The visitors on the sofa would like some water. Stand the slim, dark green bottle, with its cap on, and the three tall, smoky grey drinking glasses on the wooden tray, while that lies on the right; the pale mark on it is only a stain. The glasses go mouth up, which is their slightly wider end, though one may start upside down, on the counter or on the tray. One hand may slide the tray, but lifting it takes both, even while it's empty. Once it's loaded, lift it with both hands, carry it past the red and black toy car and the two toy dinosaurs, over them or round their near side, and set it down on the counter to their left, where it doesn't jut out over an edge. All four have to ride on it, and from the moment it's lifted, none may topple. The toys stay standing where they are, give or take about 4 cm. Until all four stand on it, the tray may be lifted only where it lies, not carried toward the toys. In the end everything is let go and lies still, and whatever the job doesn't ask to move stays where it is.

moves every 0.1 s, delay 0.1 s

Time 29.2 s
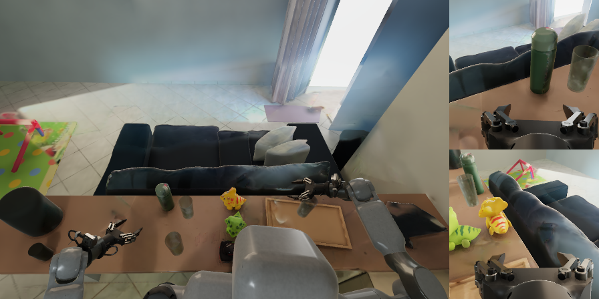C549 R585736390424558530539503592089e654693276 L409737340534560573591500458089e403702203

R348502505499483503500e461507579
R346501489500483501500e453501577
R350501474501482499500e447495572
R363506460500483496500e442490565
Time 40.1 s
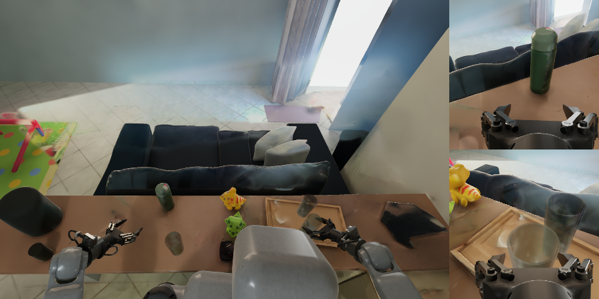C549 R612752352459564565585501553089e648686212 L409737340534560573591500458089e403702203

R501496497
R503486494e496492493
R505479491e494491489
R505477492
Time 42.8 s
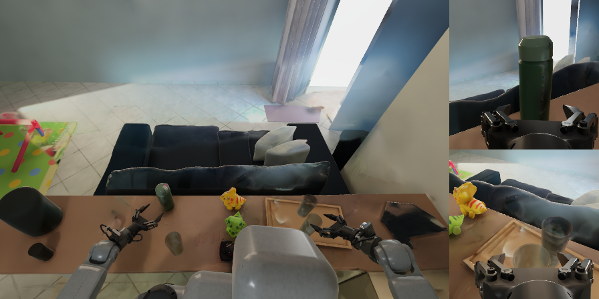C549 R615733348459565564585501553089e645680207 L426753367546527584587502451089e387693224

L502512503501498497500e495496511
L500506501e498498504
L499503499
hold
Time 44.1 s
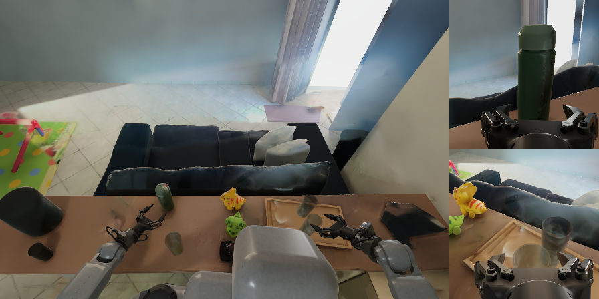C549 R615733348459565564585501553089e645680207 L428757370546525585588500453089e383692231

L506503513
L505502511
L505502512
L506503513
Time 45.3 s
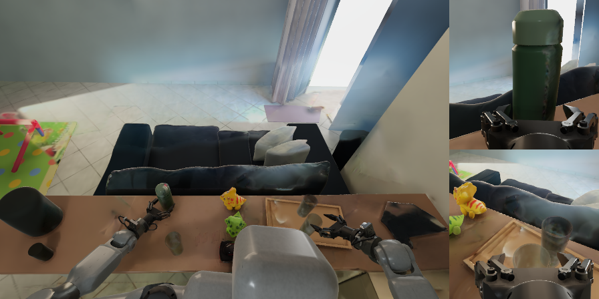C549 R615733348459565564585501553089e645680207 L435762384546525585588500453089e378690251

L502500505500500501460
L500499502500500501460
L500499501500500500460
L501499501500500500460
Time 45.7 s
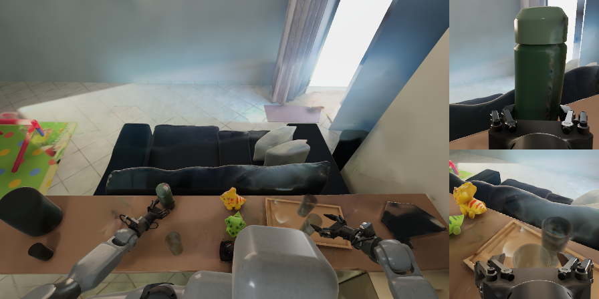C549 R615733348459565564585501553089e645680207 L435762385545525585588500453069e378690253

L501499501500500500460
L501499500500500500460
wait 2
L501493500
L500487500
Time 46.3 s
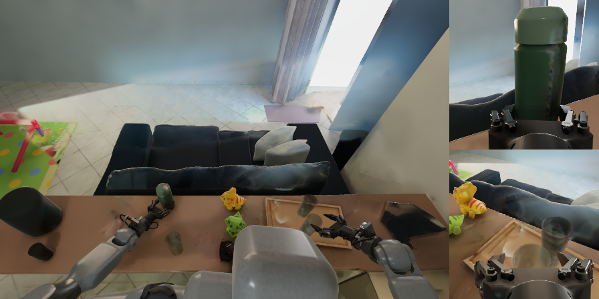C549 R615733348459565564585501553089e645680207 L435762385545527585588500453069e378690252

L500486501
L501482503
L502481503
L501478503
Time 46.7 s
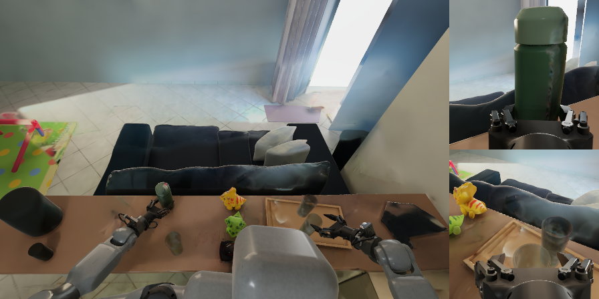C549 R615733348459565564585501553089e645680207 L435758385545527585588500453069e379691249

L501483503
L501488502
L501491502
L501492502
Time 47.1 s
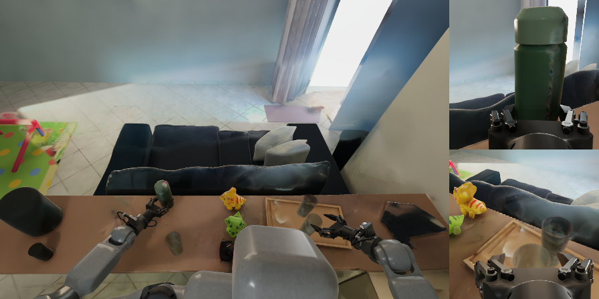C549 R615733348459565564585501553089e645680207 L435755385545527585588500453069e379691247

L501493502
L501494502
L501494502
L501495502
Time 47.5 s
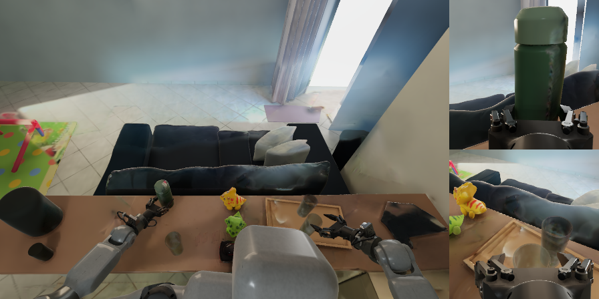C549 R615733348459565564585501553089e645680207 L435754385545527585588500453069e379692246

L500496501
L500498501
hold
hold
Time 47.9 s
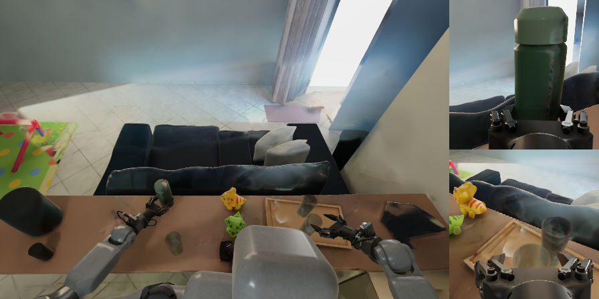C549 R615733348459565564585501553089e645680207 L435753385545526585588500453069e379691247

hold
L508493505500501500490e499499505
L530476515499504499490e496495519
L564453524499509499490e494490536
L597437520498515500490e494487551
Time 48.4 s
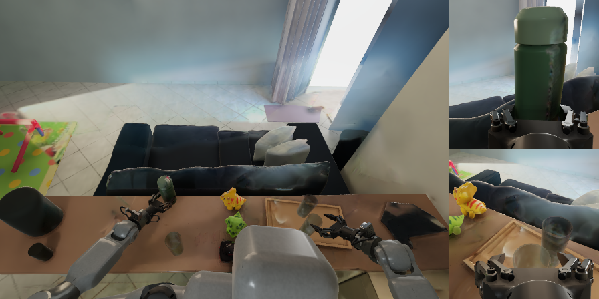C549 R615733348459565564585501553089e645680207 L443747390548527584587498451069e379690252

L621433502496519501490e498485559
L632437478496523503490e502486563
L628448453496525506490e507487561
L607462441497523508490e510489554
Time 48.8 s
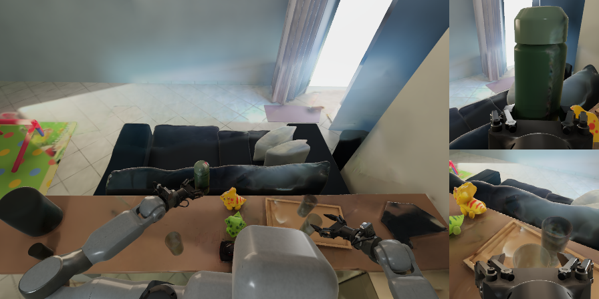C549 R615733348459565564585501553089e645680207 L491722386567534565571496429069e379685276

L578474444499519507490e510492542
L544487461499512505490e507496525
L514497485499504503490e503499509
hold
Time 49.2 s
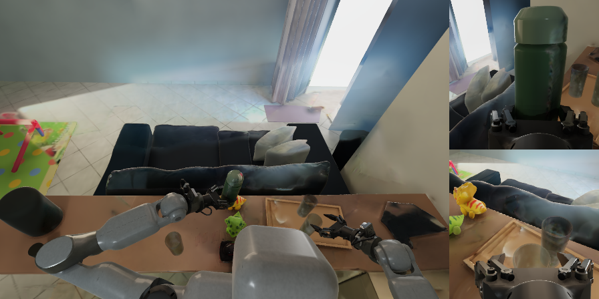C549 R615733348459565564585501553089e645680207 L519712366578542548552500415069e383681291

L498502502
L498502502
L498502502
L499501502
hold
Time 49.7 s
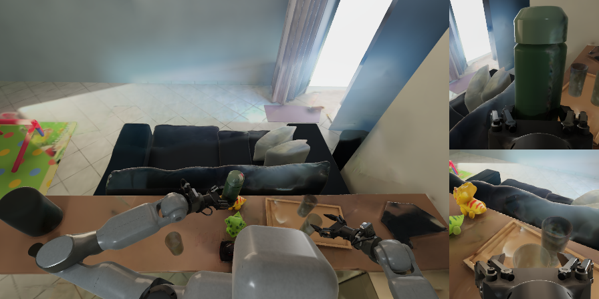C549 R615733348459565564585501553089e645680207 L518713366577542548553500415069e383681292

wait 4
R492497504501499502500e503503504
R472489516503495506500e510510517
R444476529506490511500e519518536
R419462537508485515500e525521555
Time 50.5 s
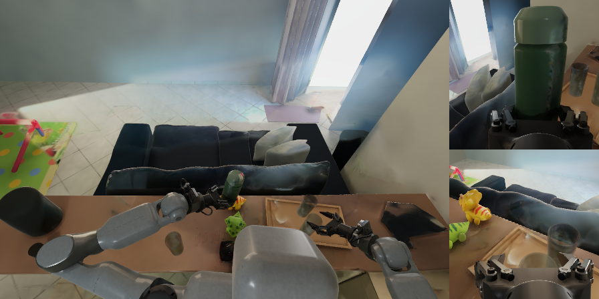C549 R604729353450558564581506558089e649683215 L518713366577542548553500415069e383681292

R402450536508481516500e526517571
R393443528507478514500e523508583
R391441516506477511500e516496588
R396444504504478507500e508483586
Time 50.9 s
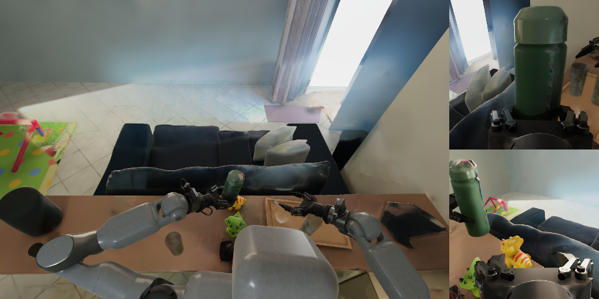C549 R569711364426541554563515576089e656687237 L518713366577542548553500415069e383681292

R407453494503480503500e500473577
R423464489502483500500e494467564
R444474489501487498500e492468547
R467485493501493498500e493478528
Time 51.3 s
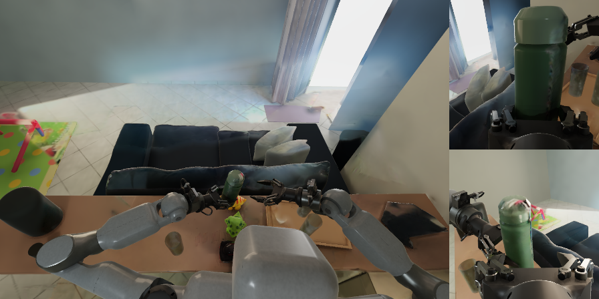C549 R535694363413535534541517590089e658679264 L518713366577542548553500415069e383681292

R487495498501497499500e497490511
R496498500
hold
R500499502
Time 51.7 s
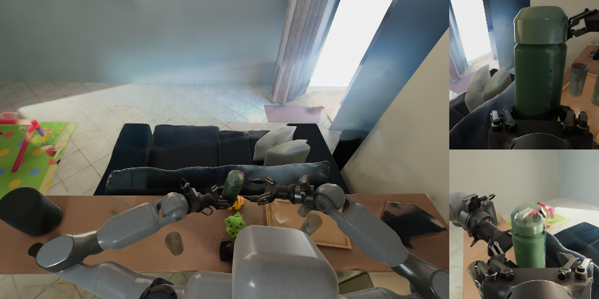C549 R529692361412536530537516591089e656674270 L518713366577542548553500415069e383681292

R500499502
R500499502
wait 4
R495502501
R490504501
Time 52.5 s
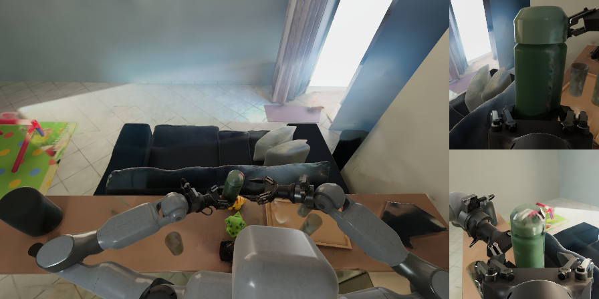C549 R529691362412536530537515592089e656674271 L518713366577542548553500415069e383681292

R482508501
R475510501
R474512501
R477512501
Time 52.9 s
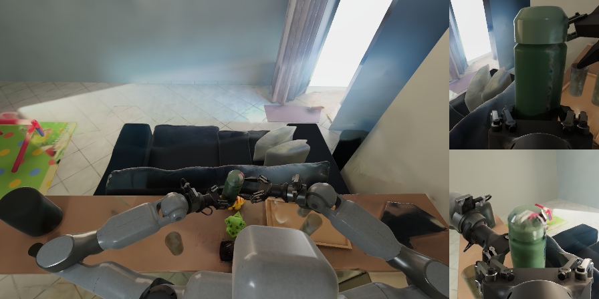C549 R522693365412536531538515591089e655672276 L518713366577542548553500415069e383681292

R483509500
R486507500e494489511
R488506502e494489510
R490505502
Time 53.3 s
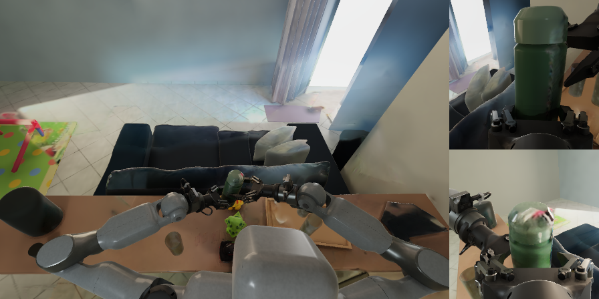C549 R516696366412536530537515592089e652669282 L518713366577542548553500415069e383681292

R492504502
R494503501
R496503501
R496502501
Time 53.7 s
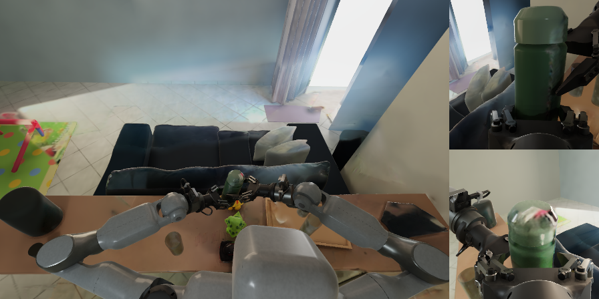C549 R513698367412536530537515592089e651667285 L518713366577542548553500415069e383681292

R495503501
R495503501
R495503501
R497502501500501500460
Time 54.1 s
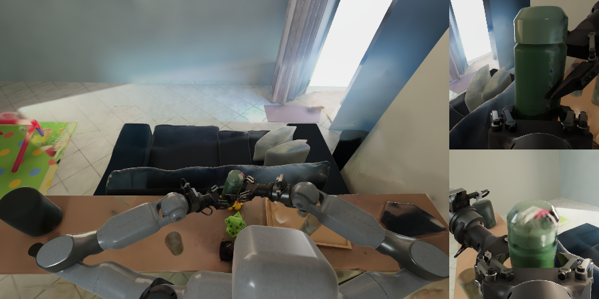C549 R511698367412536530537515592089e650666287 L518713366577542548553500415069e383681292

R499501500500500500460
R499501498499499500460
R500501498499500500460
R500501498499500500460
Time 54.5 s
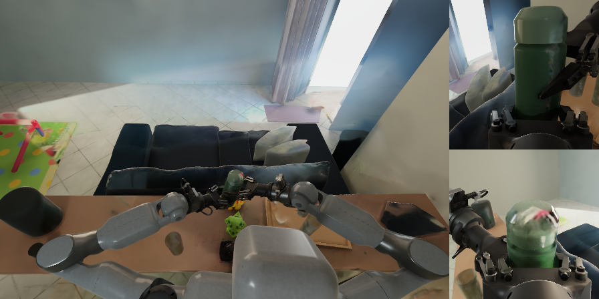C549 R511698368412536530538515591068e650666287 L518713367577542548553500415069e383681292

R499501498499500500460
hold
hold
hold
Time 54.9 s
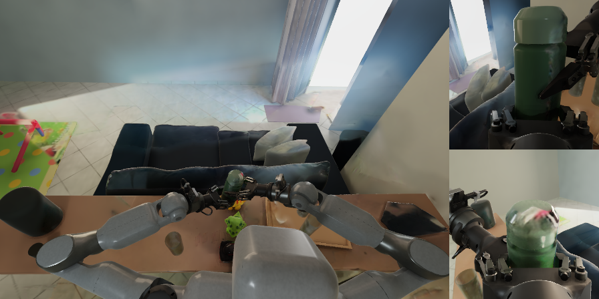C549 R511699368412536531538515591068e650666287 L518713366577542548553500415069e383681292

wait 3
L500500500501500499521
L500500500501500499521
L499502499499500500518
R501495504 L498504499499500501505
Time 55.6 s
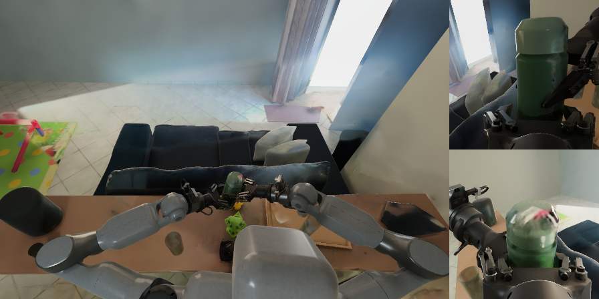C549 R510700366412537529537516591068e650666287 L519712367578541548553500415086e383682291

R501495504 L499503500
R501495504 L499502500
R501496503 L500502500
R501498502 L496499497
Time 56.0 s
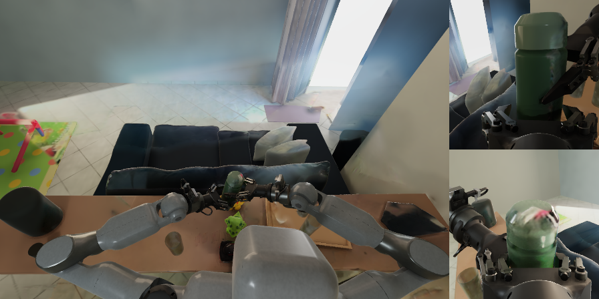C549 R510699367412537530538516591068e650666287 L518712367577541548553500415088e382682290

L491497494
L490494492
L491493492
L491492492
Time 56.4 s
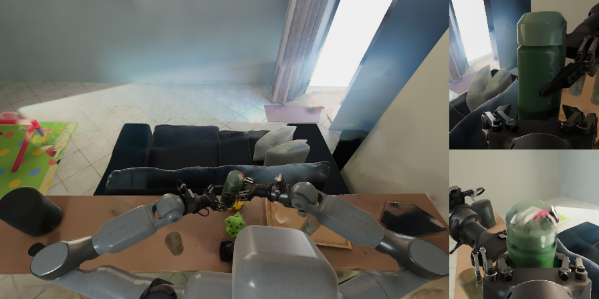C549 R510699367412537530538516591068e650666287 L514711364577542548553500415088e381682286

L491493493
L496496495
L496494495
L494491494
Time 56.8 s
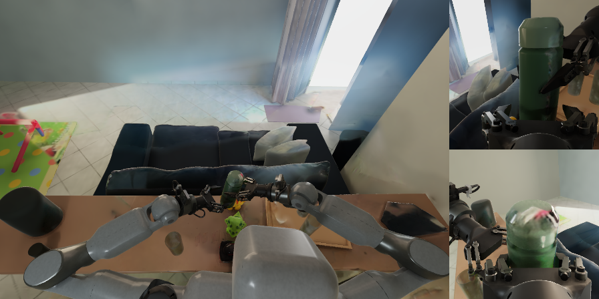C549 R510699367412537530538516591068e650666287 L511709362577542548553500415088e380683281

L492488494
L494491494
L495490495
L496488495
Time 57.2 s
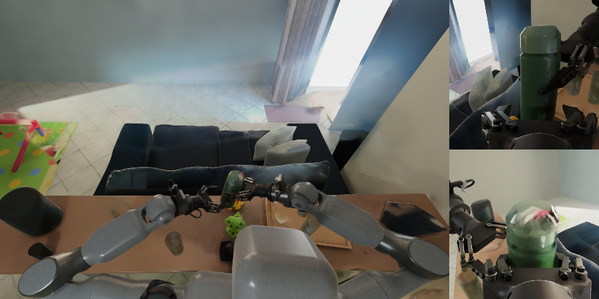C549 R510699367412537530538516591068e650666287 L508706361577542548553500415088e379684277

L496485496
L497488497
L499493499
L500497499
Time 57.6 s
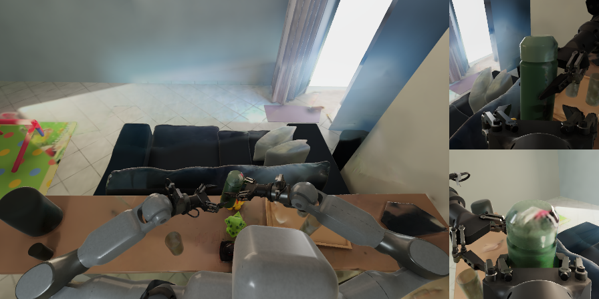C549 R511699367412537530538516591068e650666287 L507701359577542548553500415088e378684275

hold
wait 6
R508498509501502502490e503506496
R534494533502508506490e510519485
R575495563503517509490e518534468
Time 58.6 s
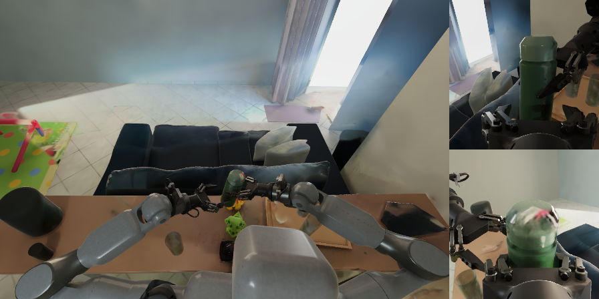C549 R515697371412533533540515591068e652670283 L507701359577542548553500415088e378684275

R623505583504525509490e522543449
R590509553502518505490e514527464
R615524545501521502490e511524454
R658537535502525499490e510523436
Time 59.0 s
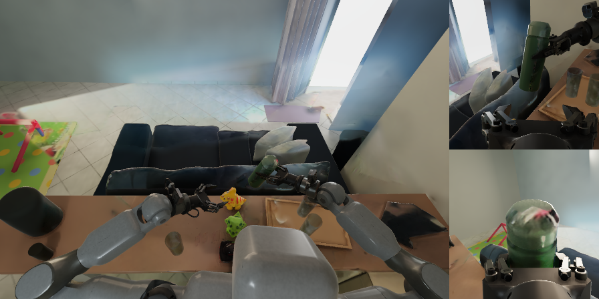C549 R551699393420524555559514579068e657680270 L507701359577542548553500415088e378684275

R631534530499523498490e506514450
R633538505498522495490e502505448
R641537484499520491490e498499443
R617532490497519493490e498498457
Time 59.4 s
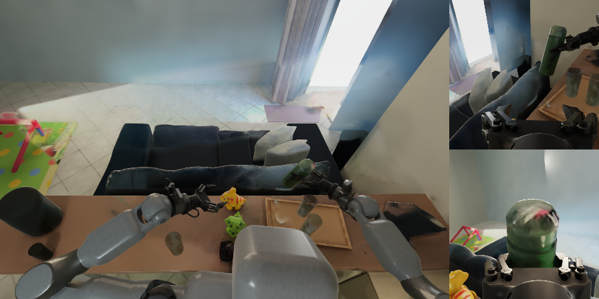C549 R615715398446528579583507555068e658685249 L507701359577542548553500415088e378684275

R588523481497514494490e496494467
R554513481498507495490e497494478
R543510488498507497490e498496485
R510502496
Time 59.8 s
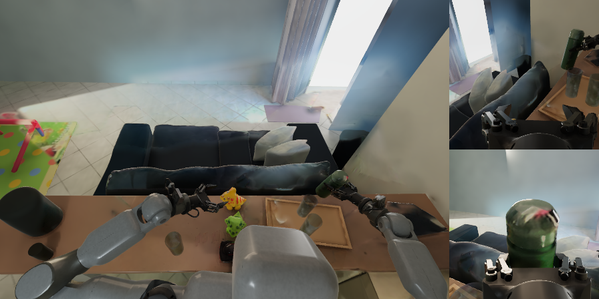C549 R640721392459534585591503542068e657684237 L507701359577542548553500415088e378684275

R495500500
R495500500
R495500500
R495500501
R497500501
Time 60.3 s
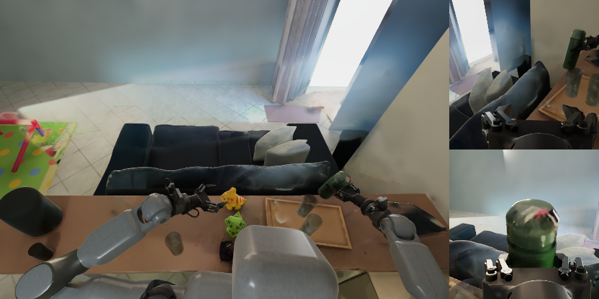C549 R641721391460534585591503542068e657684236 L507701359577542548553500415088e378684275

R498500501
hold
hold
R502511483499498499490e498497490
R505536444495493495490e492487467
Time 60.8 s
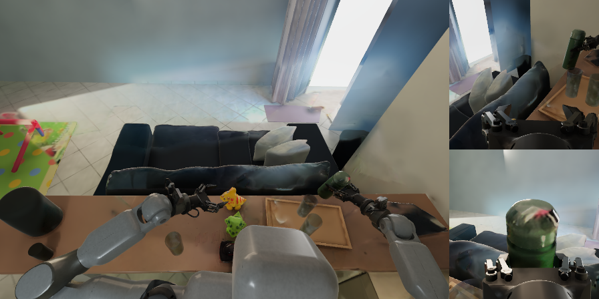C549 R640722391459534585590502543068e656683235 L507701359577542548553500415088e378684275

R510556409490490493490e485477450
R514549417489493494490e485477456
R511524458494499497490e491487478
R504506489
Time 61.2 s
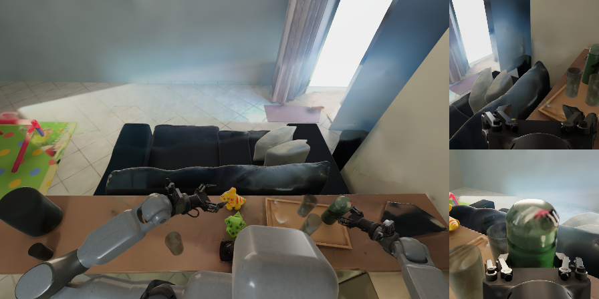C549 R641737364452545575585501553068e652677222 L507701359577542548553500415088e378684275

R500502498
R502502498
R502501498
R502501499
hold
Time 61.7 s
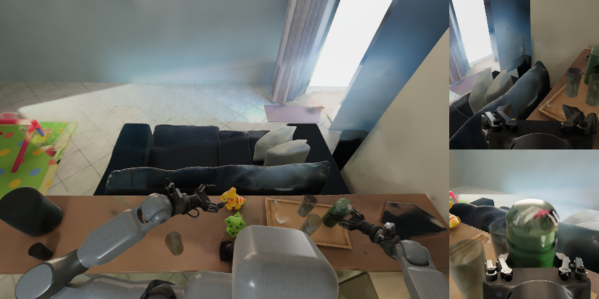C549 R641738362452546575585501553068e652676221 L507701359577542548553500415088e378684275

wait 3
R501505500
R500509500
R500514500
R498515500
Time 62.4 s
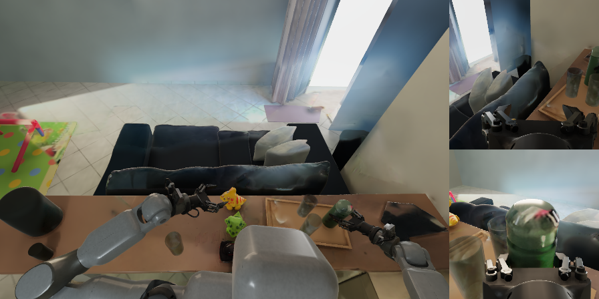C549 R642741362453546575585501553068e652676221 L507701359577542548553500415088e378684275

R499513500
R498509501
R499505501500499500522
R498503501500499500523
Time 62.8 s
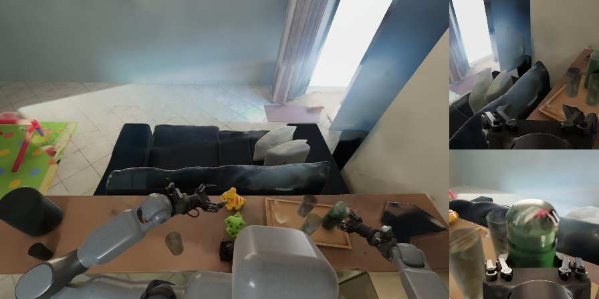C549 R642744362453546575585501553069e652676222 L507701359577542548553500415088e378684275

R499502501500500500519
R499503500499500500506
R500501497
R501499495
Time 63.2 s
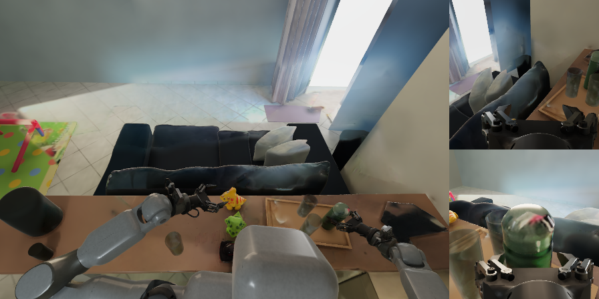C549 R642744362452545575585501553089e652676222 L507701359577542548553500415088e378684275

R507493489
R511489483
R514486481
R515486481
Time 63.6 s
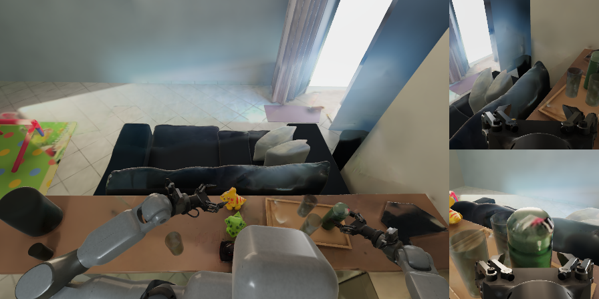C549 R644740357451545575584502554089e650675218 L507701359577542548553500415088e378684275

R514483483
R513481485
R511480488
R510482489
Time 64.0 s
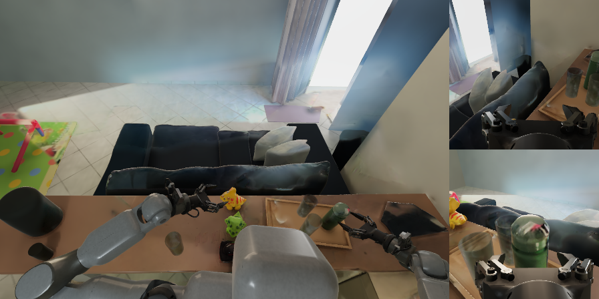C549 R648733351452546575584502554089e648673213 L507701359577542548553500415088e378684275

R506490494
R504497497
R501501499
R501502499
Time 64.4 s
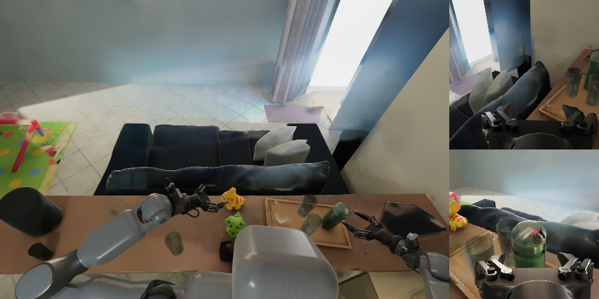C549 R650729349452546575585501553089e647673211 L507701359577542548553500415088e378684275

R501502499
R501502499
R501502499
hold
R503501500500501500500e500502499
R510502501500505501500e499507496
R520504503500509503500e498513493
R527507504499513504500e497521491
R533510505499516506500e496528490
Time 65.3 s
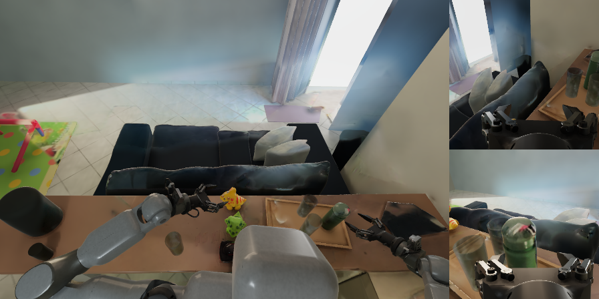C549 R656731350458545579589504545089e646677209 L507701359577542548553500415088e378684275

R534514505499518508500e495533490
R534520505498519509500e495538492
R529524505497517510500e494542496
R523528506497516511500e494545500
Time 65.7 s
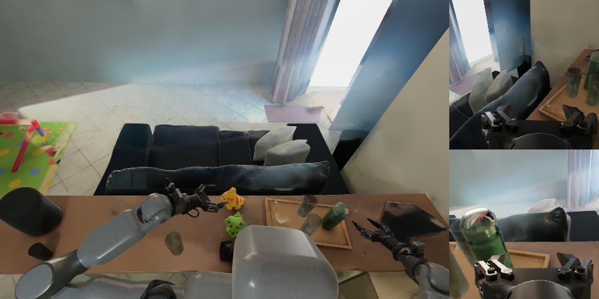C549 R670740350475546585597517519089e644690206 L507701359577542548553500415088e378684275

R516531509496514511500e494545504
R506532511496512511500e494543508
R500529514496509510500e495540511
R493527514496506509500e495535513
